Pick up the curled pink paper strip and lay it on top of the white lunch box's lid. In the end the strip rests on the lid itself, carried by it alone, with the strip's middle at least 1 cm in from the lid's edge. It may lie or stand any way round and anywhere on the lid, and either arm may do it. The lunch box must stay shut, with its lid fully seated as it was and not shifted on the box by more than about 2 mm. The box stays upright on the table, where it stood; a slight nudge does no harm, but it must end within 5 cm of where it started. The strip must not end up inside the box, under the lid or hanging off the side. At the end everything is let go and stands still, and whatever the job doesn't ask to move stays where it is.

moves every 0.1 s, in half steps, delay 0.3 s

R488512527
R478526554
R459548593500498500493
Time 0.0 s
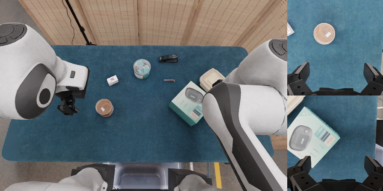C569 R563637290501600497494497400085e556550175 L438636298501600498495498400085e430550182

R442568624498498502493
R433586643496498502491
R430596653494498504495
R430604655494498504491
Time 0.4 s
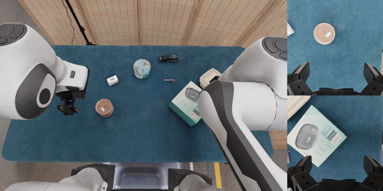C569 R560640298502600501496501400078e556547184 L438636298501600498495498400085e430550182

R432608655494500504500
R434614651494500504493
R436618647
R441628640496500502493
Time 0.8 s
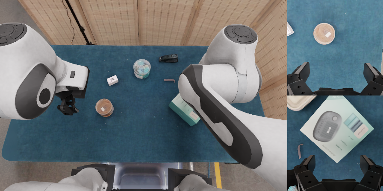C569 R551652318502600501499501400069e556542208 L438636298501600498495498400085e430550182

R445636634498498500500
R457632611
R465626592
R475600564
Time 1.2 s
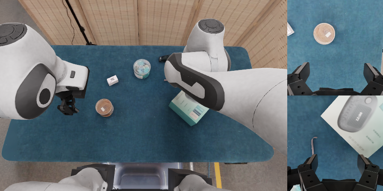C569 R543665335500600501500501400063e555545231 L438636298501600498495498400085e430550182

R484574547
R490544531
R494524522
R497512516
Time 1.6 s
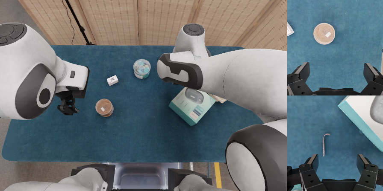C569 R538683346500600499501499400062e554552250 L438636298501600498495498400085e430550182

R497510512
R497510510
R497512508
R498512506
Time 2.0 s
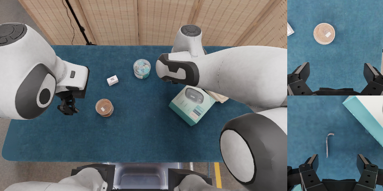C569 R538684348499600500501500400062e554554254 L438636298501600498495498400085e430550182

R498512506
R500508504
R502504504
hold
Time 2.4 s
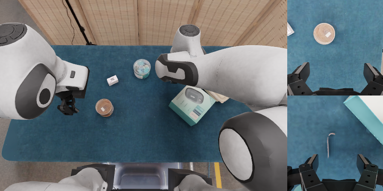C569 R537685349500600500501500400062e554555254 L438636298501600498495498400085e430550182

R504496500
R502496498
hold
R500498496
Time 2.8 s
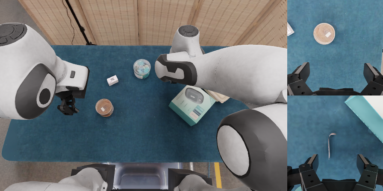C569 R537686349500600500500500400062e554555255 L438636298501600498495498400085e430550182

R500498496
R500498496
R500498496
R500498496
R500498496
R500498496
R500498496
R500498496
R500498496
R500498496
R503516510500498500491
R504536524500498500491
R506566531500500500482
R503592536500500500487
R501584534500500502491
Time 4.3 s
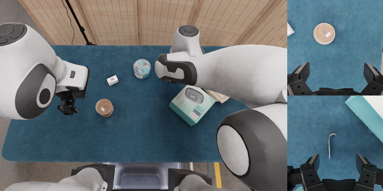C569 R537686350501600500500500400056e554556256 L438636298501600498495498400085e430550182

R498584530
R496576528
R496562526
R496552524
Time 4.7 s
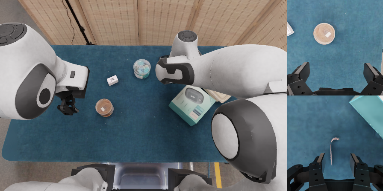C569 R538695351501600500500500400040e554559261 L438636298501600498495498400085e430550182

R496536522500500500490
R496524522500500500490
R498518522500500500487
R498514520500500500494
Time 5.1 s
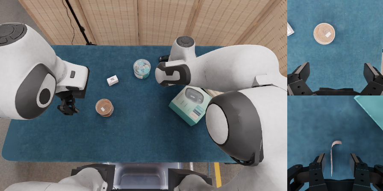C569 R538703352500600500500500400037e554564266 L438636298501600498495498400085e430550182

R499514518500500500490
R499514518500500500494
R499512514500500500490
R499510510500500500494
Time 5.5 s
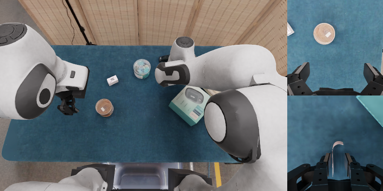C569 R538704352500600500501500400023e554564267 L438636298501600498495498400085e430550182

R500506506500500500490
R498502502500500500494
R500498500500500500490
R500496498500502500494
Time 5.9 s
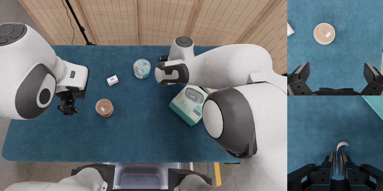C569 R538706354500600500501500400010e553566268 L438636298501600498495498400085e430550182

R500494498
R500494496
R500480496
R500466496
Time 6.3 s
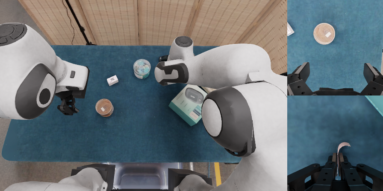C569 R538706355500600500501500400003e553566269 L438636298501600498495498400085e430550182

R500438496
R501412492
R499392488
R499382484
R497400482
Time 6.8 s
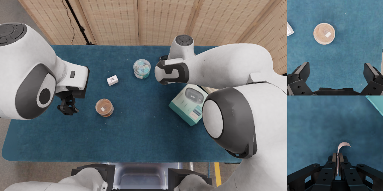C569 R538702356500600501500501400003e554564266 L438636298501600498495498400085e430550182

R494422477
R494454475
R492478475494500504497
R492492475494500504497
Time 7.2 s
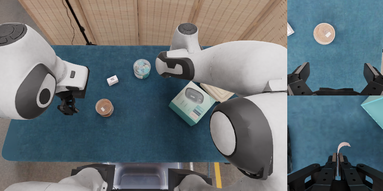C569 R539688357502600502500502400003e554559261 L438636298501600498495498400085e430550182

R492496475494500504497
R494496475496500504497
R494496477496500504497
R496494480
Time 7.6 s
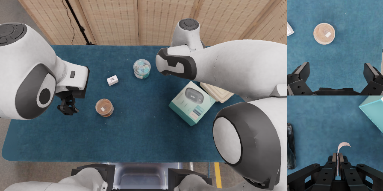C569 R539685357502600502500502400003e554558259 L438636298501600498495498400085e430550182

R497492484
R501490490
R502492496
R504496498
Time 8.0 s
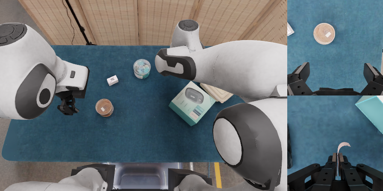C569 R538685355501600500500500400003e554557258 L438636298501600498495498400085e430550182

R504500500
R502504502
R500504502
R498504504
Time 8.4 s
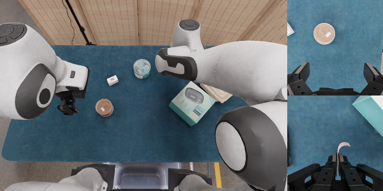C569 R538684354501600500500500400003e554556257 L438636298501600498495498400085e430550182

R498504504
R498504504
R500504504
R500504504
R500504504
R500504504
R500504504
R500504504
R500502504
R500502504
R500500504
R500500506
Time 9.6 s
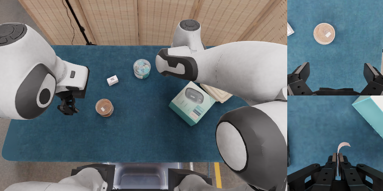C569 R538684354501600500501500400003e554556257 L438636298501600498495498400085e430550182

R500500506
R522480502
R542462497
R583448489
R618438477
R643440463
R652450452
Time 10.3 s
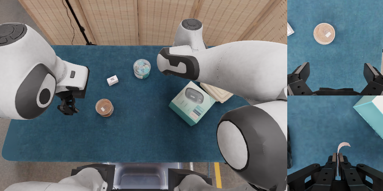C569 R542682355500600501500501400003e556556256 L438636298501600498495498400085e430550182

R651466446
R645480443
R641494443
R637504447
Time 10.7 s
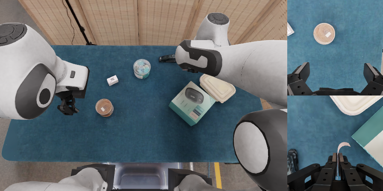C569 R562676355500600502500502400003e560553252 L438636298501600498495498400085e430550182

R628518450
R620528457
R593542467
R572552478
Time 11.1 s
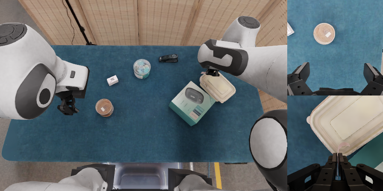C569 R588677348501600500500500400003e566553250 L438636298501600498495498400085e430550182

R543550485
R523544492
R508528497
R502512498
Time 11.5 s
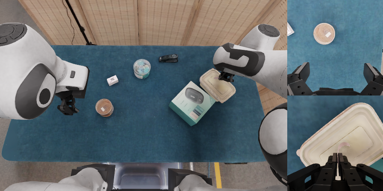C569 R602682344500600500500500400003e570554251 L438636298501600498495498400085e430550182

hold
hold
hold
hold
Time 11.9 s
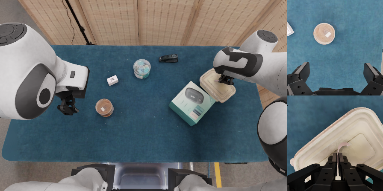C569 R603686344500600499500499400003e572555254 L438636298501600498495498400085e430550182

hold
R500498496
R498498496
R498498496
R496498496
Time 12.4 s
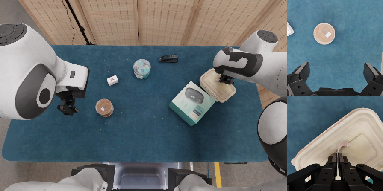C569 R603686344500600500500500400003e572555254 L438636298501600498495498400085e430550182

R496498496
R496498496
R496496496
R498496498
R500496498
hold
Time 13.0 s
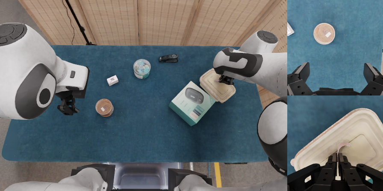C569 R603686344500600500501500400003e572555253 L438636298501600498495498400085e430550182

hold
hold
hold
hold
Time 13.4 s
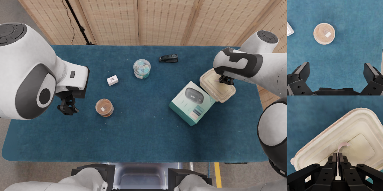C569 R603686344501600500501500400003e571555253 L438636298501600498495498400085e430550182

R500504502
R500508502
R500510502
R500510502
R500510502500500500517
R500510504500500500517
R500508504500500500533
R502506506500500500524
R502490506500500500525
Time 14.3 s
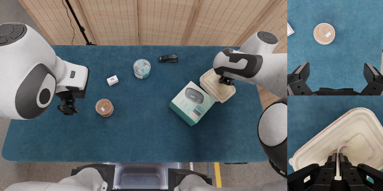C569 R603686343500600500500500400014e571555253 L438636298501600498495498400085e430550182

R502474506500500500516
R502444506500500500527
R502414504500500500520
R500392500498500502534
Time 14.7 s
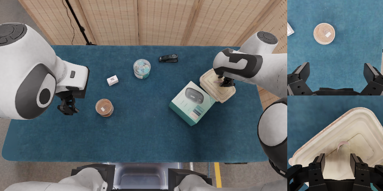C569 R603686343500600500501500400048e571554252 L438636298501600498495498400085e430550182

R498380496496500502525
R498398494496500502516
R499420492496500502506
R499454490
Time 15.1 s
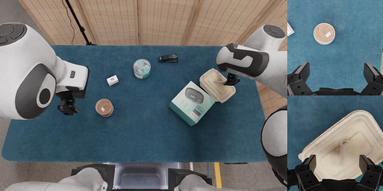C569 R603675345501600502501502400078e570552248 L438636298501600498495498400085e430550182

R499478490494500502500
R501492492492500501500
R501496492492500501500
R502496496
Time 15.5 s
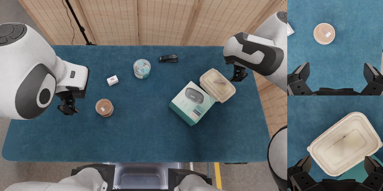C569 R603665345501600503501503400085e568549243 L438636298501600498495498400085e430550182

R504496502
R504498504
R504500502
R502502502
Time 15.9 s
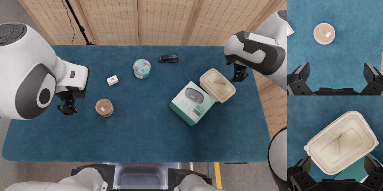C569 R603665343500600500500500400085e568549242 L438636298501600498495498400085e430550182

R502504502
R502504502
R502504502
R502504500
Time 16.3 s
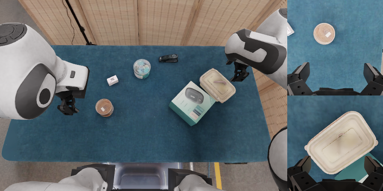C569 R603664344499600500501500400085e568549243 L438636298501600498495498400085e430550182

R502502500
hold
hold
hold
hold
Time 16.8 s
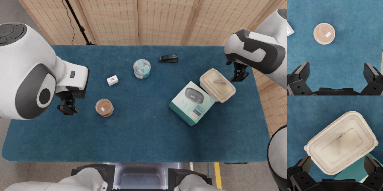C569 R603665344500600499501499400085e568549243 L438636298501600498495498400085e430550182

hold
hold
hold
hold
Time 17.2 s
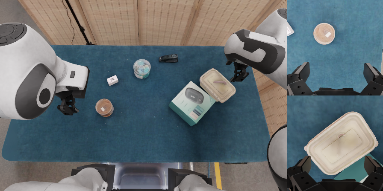C569 R603665344500600499501499400085e568549243 L438636298501600498495498400085e430550182

hold
hold
hold
hold
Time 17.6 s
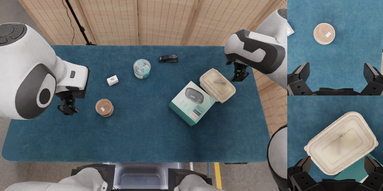C569 R603665344500600499501499400085e568549243 L438636298501600498495498400085e430550182

hold
hold
hold
hold
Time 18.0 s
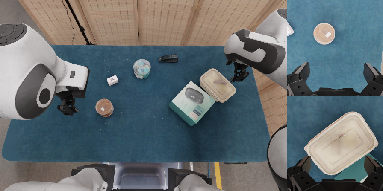C569 R603665344500600499501499400085e568549243 L438636298501600498495498400085e430550182

done
